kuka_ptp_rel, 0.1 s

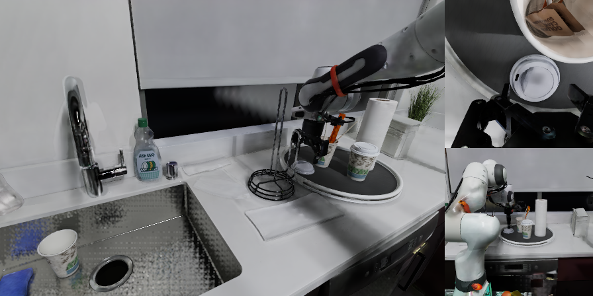R joints 0 42 -6 -83 5 127 -107, 725 -57 64, 2 1 -100, -99 -16 -2, 88. Camera 131 538 441, 85 -34 -41, -36 -93 4

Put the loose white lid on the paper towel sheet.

PTP_REL {A1 -0.03, A2 0.05, A3 0.03, A4 0.08, A5 -0.01, A6 -0.05, A7 0.00}
